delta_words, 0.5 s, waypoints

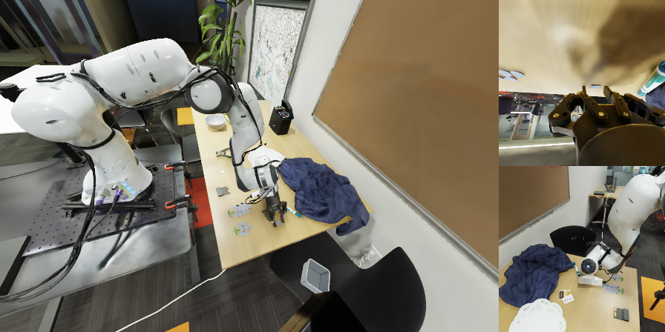R 227 740 315, 33 70 -64, 88 1 48, 48. Camera 754, 7 73 68, 99 -10 0

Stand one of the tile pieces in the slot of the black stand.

R right 1 down 3 away 3 tipaway 1 ccw 1
